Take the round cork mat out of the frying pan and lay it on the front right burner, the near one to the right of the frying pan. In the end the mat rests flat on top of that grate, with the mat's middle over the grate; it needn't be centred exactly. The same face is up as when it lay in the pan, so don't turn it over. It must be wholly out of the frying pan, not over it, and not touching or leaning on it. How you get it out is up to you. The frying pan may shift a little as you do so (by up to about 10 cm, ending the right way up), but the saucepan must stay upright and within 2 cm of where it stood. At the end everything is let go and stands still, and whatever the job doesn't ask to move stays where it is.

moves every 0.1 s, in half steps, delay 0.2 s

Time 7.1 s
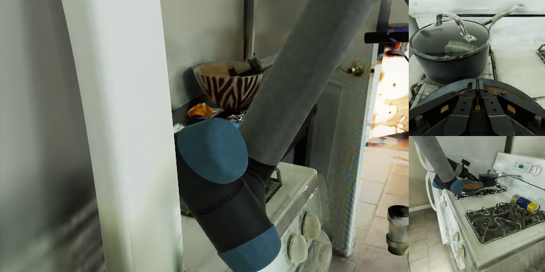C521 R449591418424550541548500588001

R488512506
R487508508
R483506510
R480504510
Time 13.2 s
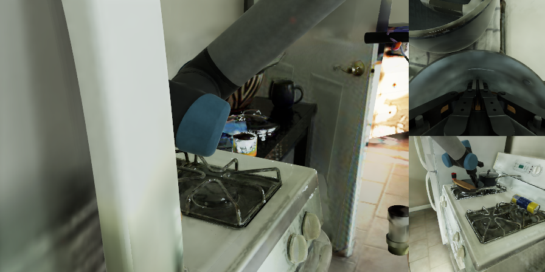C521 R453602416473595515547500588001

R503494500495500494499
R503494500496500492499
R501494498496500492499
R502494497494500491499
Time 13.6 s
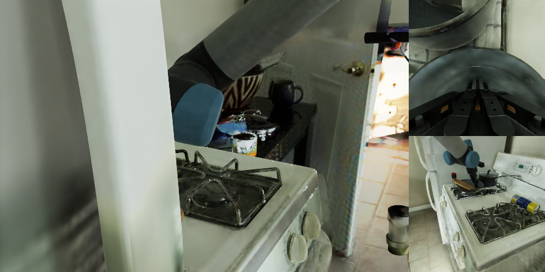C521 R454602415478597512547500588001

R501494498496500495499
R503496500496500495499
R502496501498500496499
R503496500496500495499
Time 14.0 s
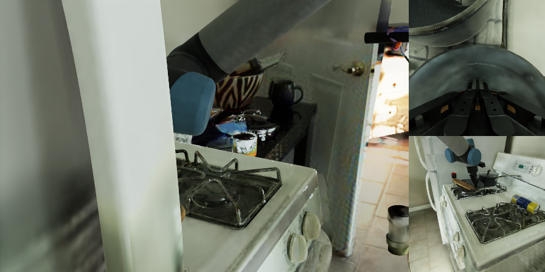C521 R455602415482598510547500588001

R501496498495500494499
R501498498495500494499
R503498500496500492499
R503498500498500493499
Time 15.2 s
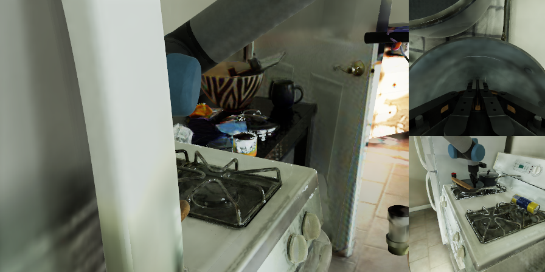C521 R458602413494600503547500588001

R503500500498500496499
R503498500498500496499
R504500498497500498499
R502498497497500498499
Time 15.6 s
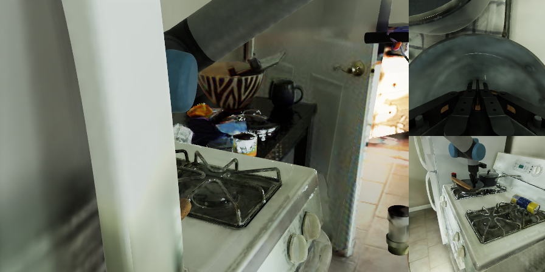C521 R459602413497600502547500588001

R502498497498500496499
R503498500498500496499
R501498498
hold
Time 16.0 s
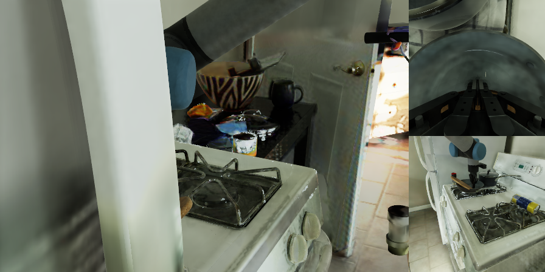C521 R460602412500600501547500588001

hold
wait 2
R503498500493500490499
R507498498489500479499
R508496496483500470499
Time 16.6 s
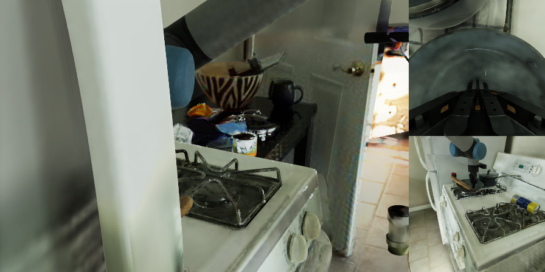C521 R460602412501600499547500588001

R508494496483500467499
R508490496485500471499
R508486496488500476499
R505480496494500491499
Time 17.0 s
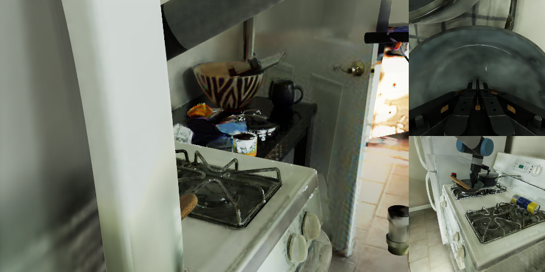C521 R462601411521597489547500588001

R504476498
R500466500506500515499
R498454503513500522499
R495442504517500533499
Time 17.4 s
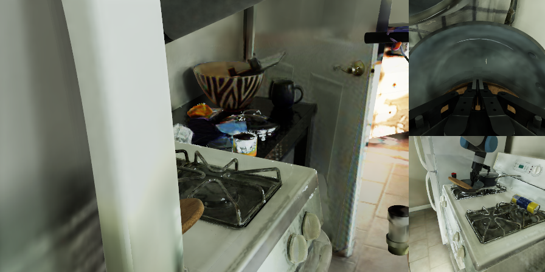C521 R462597411524596487547500588001

R495438504517500533499
R509448494516514532524
R521460489515526529524
R533470483514536528523
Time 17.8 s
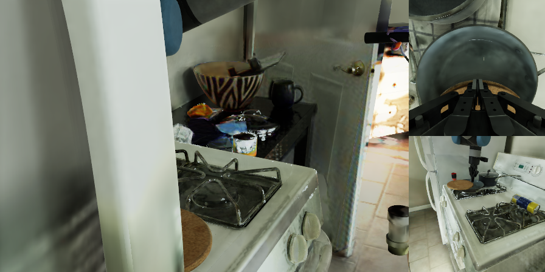C521 R462587411504600497548500588003

R533470483514536528511
R530474483509532524500
R528478483507526523500
R524482485504522521500
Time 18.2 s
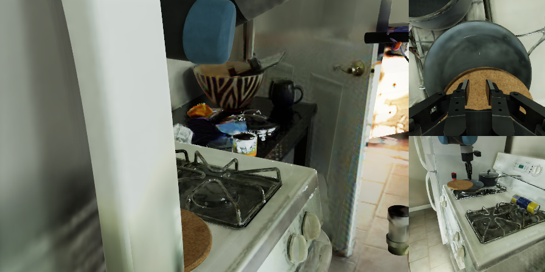C521 R468582408487599506566504575026

R526484485504522521500
R525484487504522521500
R528484486504522521500
R517488490503516512500
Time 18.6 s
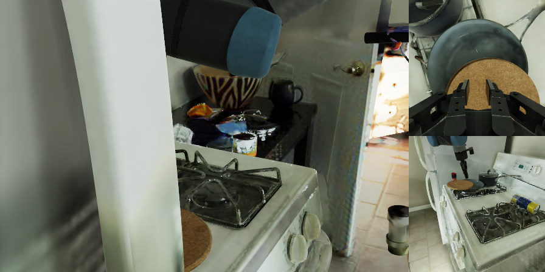C521 R472580406476596511575511565026

R518492489502516514532
R521494489502516514532
R529492485503520520530
R520490490502514514519
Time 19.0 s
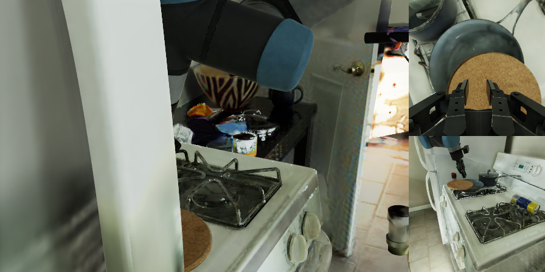C521 R476579404469594516581517557039

R521494489502514514507
R522494487501516516500
R530496483500520520500
R522494487501516516500
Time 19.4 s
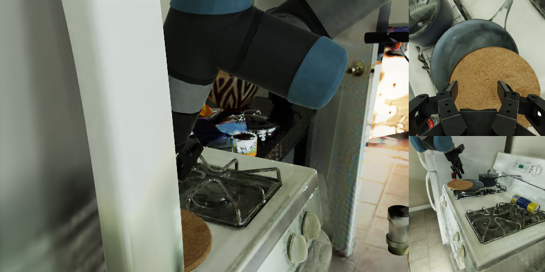C521 R480578402462590520584524549058

R524496488501514516500
R524494488500514517500
R531496486499518522500
R525496487500514517500
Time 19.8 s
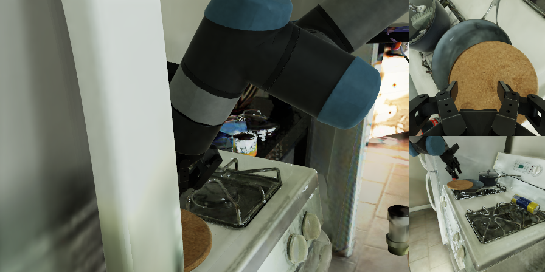C521 R484577399455586525585533540058

R525496487500514517500
R525496487498514519500
R529496485496516522500
R525496487497514518500
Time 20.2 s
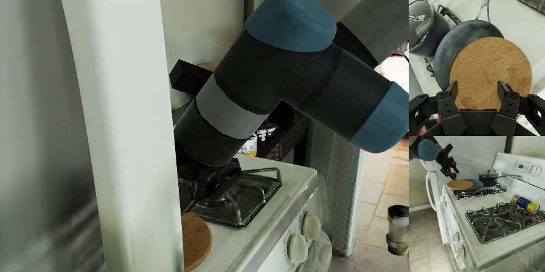C521 R488577397448581529584543532058

R525496487497512518500
R525494487497514520500
R529496485496516525500
R522498487497512518500
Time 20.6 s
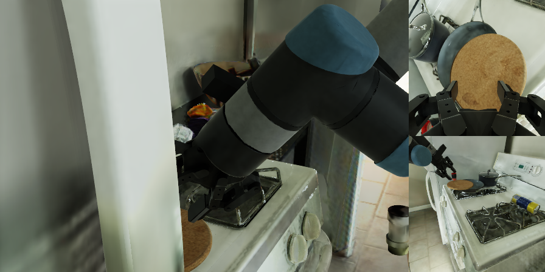C521 R493576394441575531581554524058

R524500488497512518500
R524498488496512519500
R531498486493516525500
R520500490495510516500
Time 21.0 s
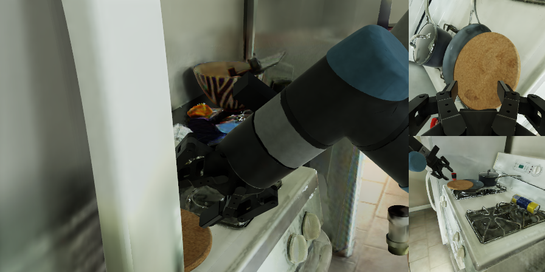C521 R497576392435567535575564516058

R521504489494510518500
R521504489493512522500
R525506487492514527500
R523508490493514525500
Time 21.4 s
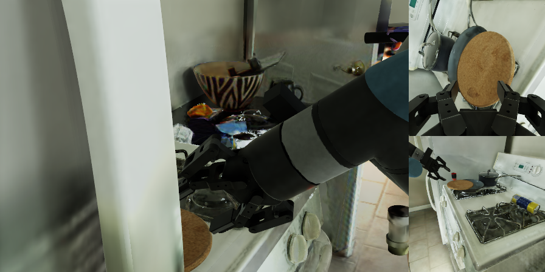C521 R501576390429560537567574508058

R520512490493510522500
R520514490493510522500
R516512492494508518500
R513512492495508514500
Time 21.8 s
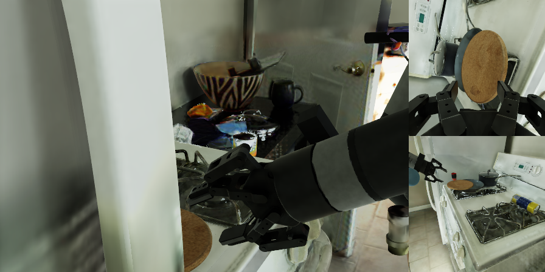C521 R504577388424551540555583500058

R511512496495506514500
R511514496495506514500
R511512496496506515500
R511510496496504512500
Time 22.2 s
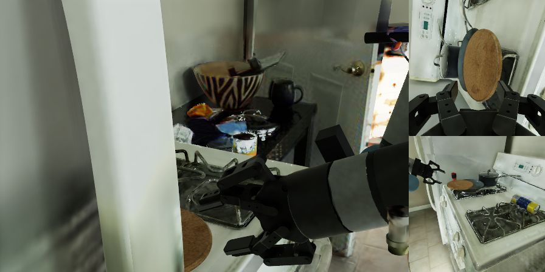C521 R506579387421545542547588495058

R508510496497504510500
R507508498497502508500
R505508496497504508500
R506506499497502508500
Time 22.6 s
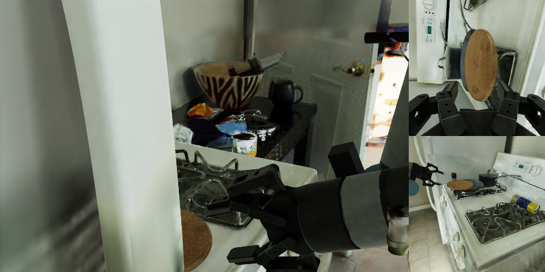C521 R507581386419540543541591491058

R504508498497502508500
R504506498498502506500
R504506498498502506500
R504504498498502506500
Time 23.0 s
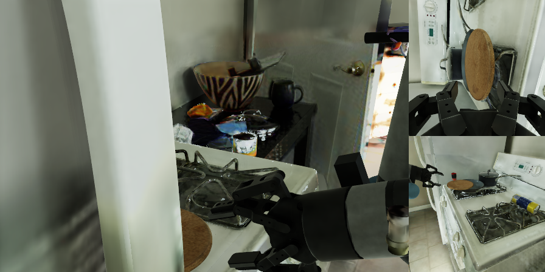C521 R508582386418537543537592489058

R503504500498502506500
R504504498
R504504498499502504500
R504504498498502506500
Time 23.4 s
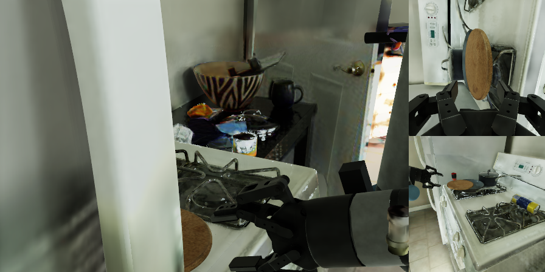C521 R509583386418535544533593488058

R503504500498502506500
R503504500498502506500
R504504498
R504506498498502506500
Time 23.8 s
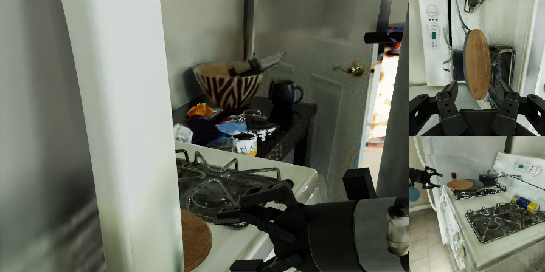C521 R509584386417533545530594487058

R504504498498502506500
R501504498
hold
hold
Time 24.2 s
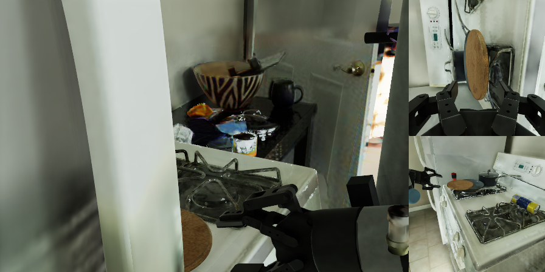C521 R510585385416531545527595485058

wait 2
R491504508
R484508515
R474510521
R476510519
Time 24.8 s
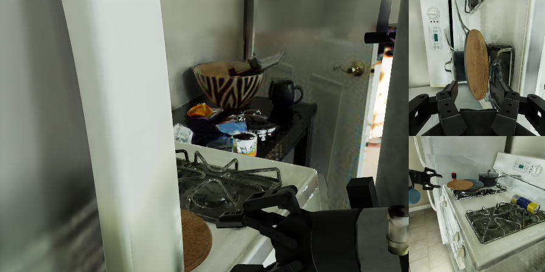C521 R508585386416531545527595485058

R476510519
R477510517
R475510516
R476508515
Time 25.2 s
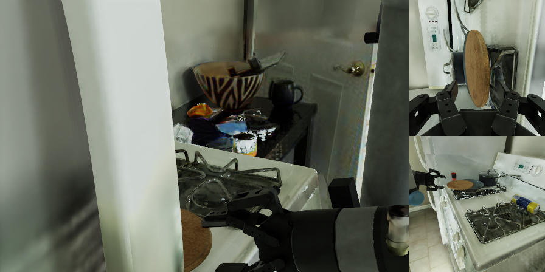C521 R504587390416531545527595485058

R480508513
R483506510
R483506510
R486506509
